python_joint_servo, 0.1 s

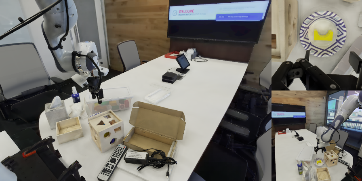R joints 0 34 18 -121 -23 152 45, 541 190 175, 0 0 -100, 20 98 0, 73. Camera 75 -490 636, 69 56 -45, 62 -78 -2
arm.servo_j([-0.003, 0.596, 0.309, -2.107, -0.402, 2.653, 0.793])
arm.gripper.move(0.073)

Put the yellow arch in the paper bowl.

arm.servo_j([0.000, 0.600, 0.307, -2.103, -0.404, 2.655, 0.797])
